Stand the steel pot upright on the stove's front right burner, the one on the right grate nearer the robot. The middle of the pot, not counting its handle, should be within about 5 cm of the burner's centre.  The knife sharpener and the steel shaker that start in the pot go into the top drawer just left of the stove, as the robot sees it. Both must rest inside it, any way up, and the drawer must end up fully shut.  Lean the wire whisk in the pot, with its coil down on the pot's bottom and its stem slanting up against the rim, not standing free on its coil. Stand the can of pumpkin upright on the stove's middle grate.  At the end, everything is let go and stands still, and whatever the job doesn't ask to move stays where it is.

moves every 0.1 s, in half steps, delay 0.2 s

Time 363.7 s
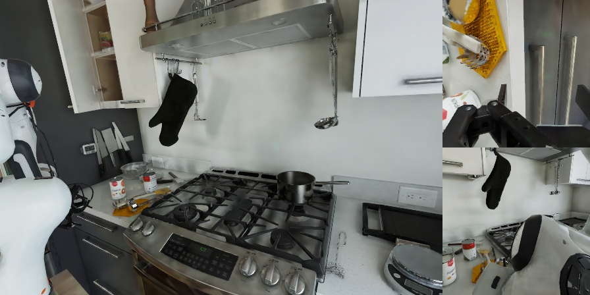C514 R339628471535571561460570441068e360487382

R506606561498498495479
R507606563498498495481
R510600565499498497491
R514592563
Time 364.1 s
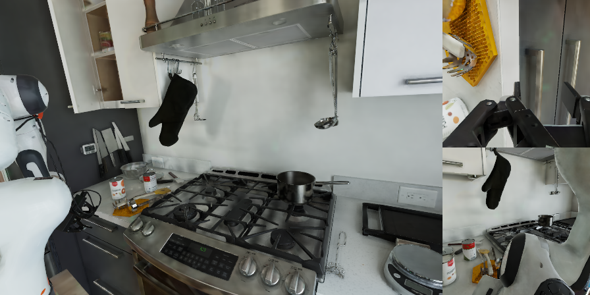C514 R341642479536571560463570440040e356497391

R515580556
R512568548
R506554538
R502546532
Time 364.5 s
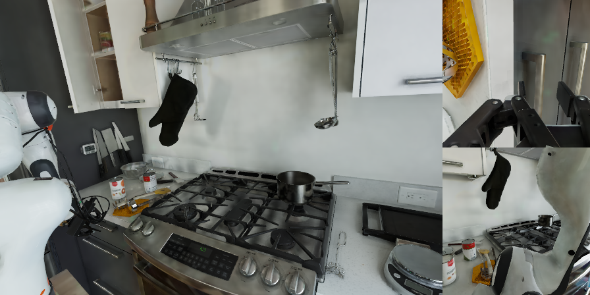C514 R344650485536571560463570439040e355505396

R502540528
R501536525
R503534521
R505532522
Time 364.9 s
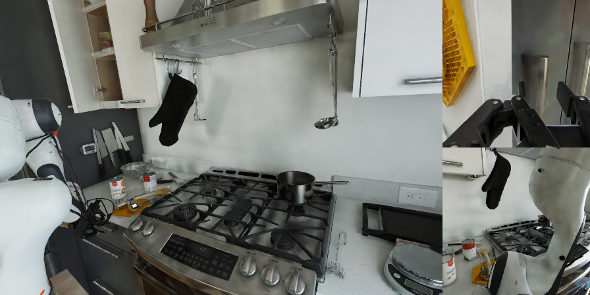C514 R345654489536571560463570439040e355510399

R505530522
R505530521
R505526518
R502522514
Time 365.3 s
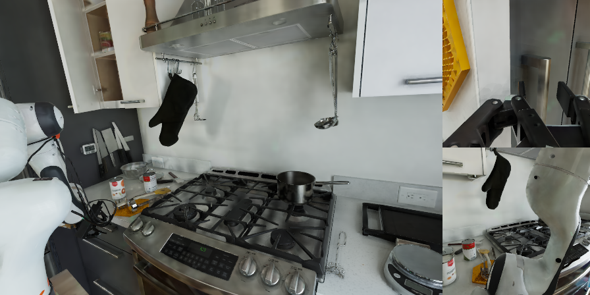C514 R346656490536571560463570439040e355512400

R499520511
R497516510
R498516508
R500514509
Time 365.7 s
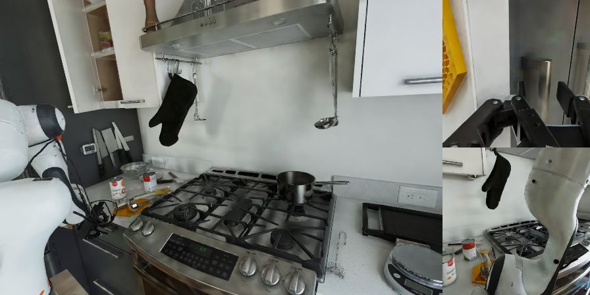C514 R346658491536571560463570439040e355514401

R501510507
R501506507
R504500506
R504496506
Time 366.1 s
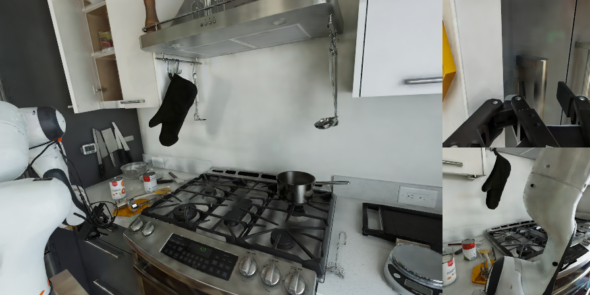C514 R346660491535572560463570439040e354515402

R504494506
R504494504
R504494504
R504494504
R504494504
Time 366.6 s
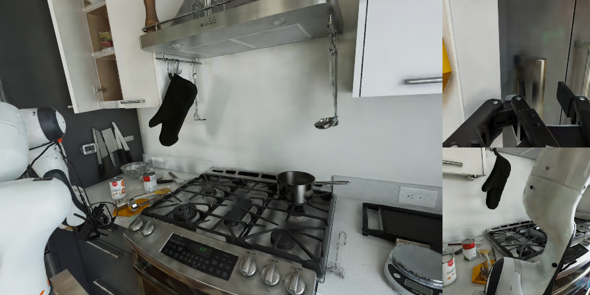C514 R346660491535572560463570439040e354516402

R504494504
R504494504
R504494504501500498460
R504494504501500498460
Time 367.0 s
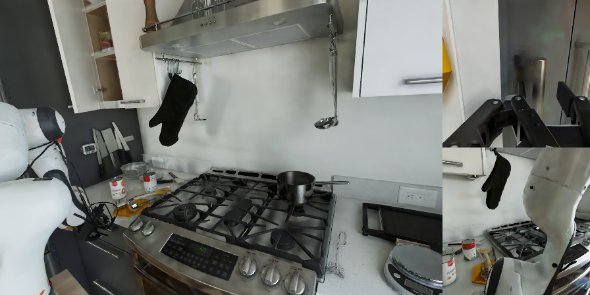C514 R346660492536571560463570439040e354516402

R503494504501500498462
R500498496499500497472
R499500493499500497482
R500496496499500497487
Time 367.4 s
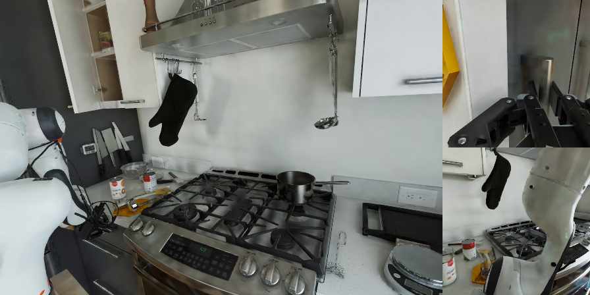C514 R346660493536571561463570439014e354516402

R500496496499500497487
R500496496499500497487
R500496496
R500496496
R500496496
R500496496
R489496477
R478496458
R464496433
R450496408
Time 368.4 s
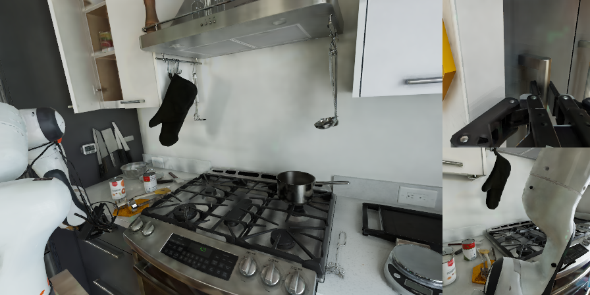C514 R346660492536570561464571440014e353516401

R437496388
R427496372496500504490
R423496363495500506490
R421496363495500506490
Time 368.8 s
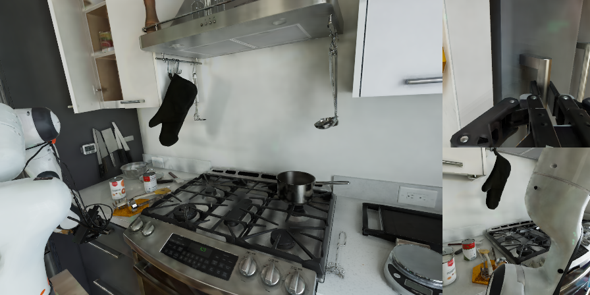C514 R342660486539568562466573441014e350514399

R437496388494500508490
R438496391494500508490
R440496392494498508490
R436496386494500508490
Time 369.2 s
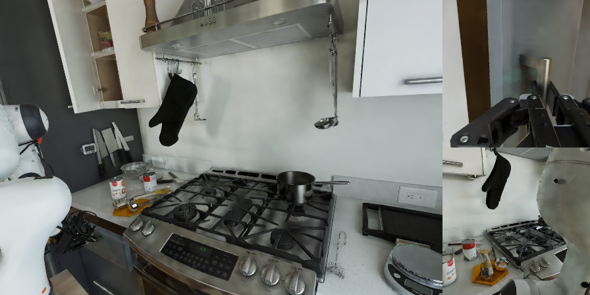C514 R334660473539568562466573441014e346511394

R446496402494500508490
R441496395495500506490
R437496388496500507490
R432496381496500507490
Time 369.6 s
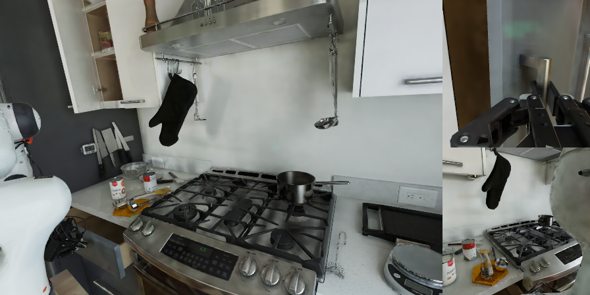C514 R328660462539568562466573441014e342509390

R443496398496498509490
R441496395496498509490
R438496391494498508490
R436496386495500506490
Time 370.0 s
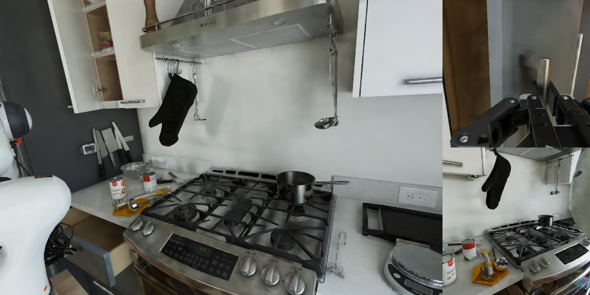C514 R322660452539568562466573441014e339508387

R435496383495500506490
R433496382494500508490
R441496397496498509490
R450496411496498509490
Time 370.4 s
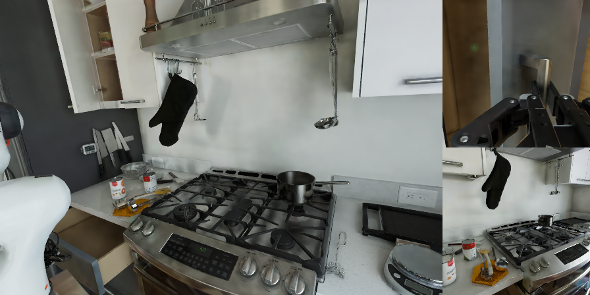C514 R316660442539568562466573441014e337508383

R465496436496498509490
R477496453496500507490
R484496465495500506490
R486496471495500506490
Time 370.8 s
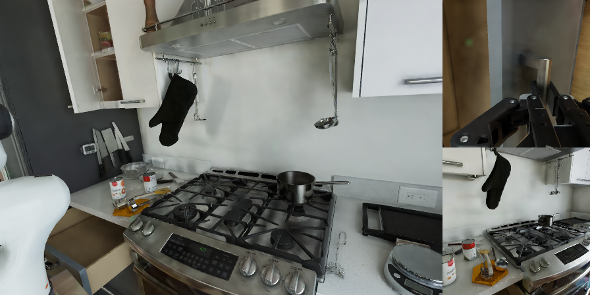C514 R312660435538568562466573441014e334507380

R486496471495500506529
R486496471495500506529
R486496471495500506529
R495498478496500504519
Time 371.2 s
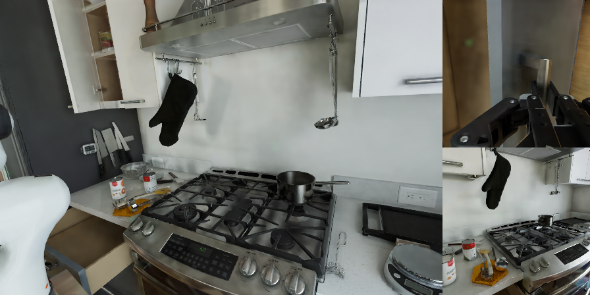C514 R311659434538569562466573440023e334507380

R508502488496502503510
R513506497
R511508501
R506506505
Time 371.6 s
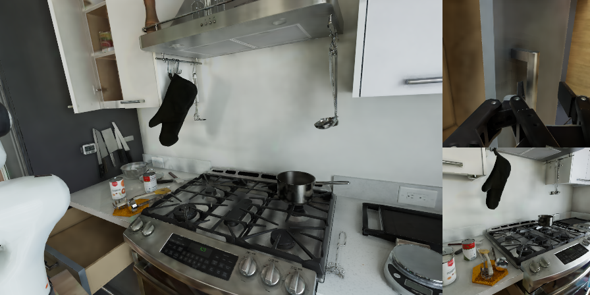C514 R309658431536571561464571439043e335505379

R504506506
R500504504
R498504504
R497504501
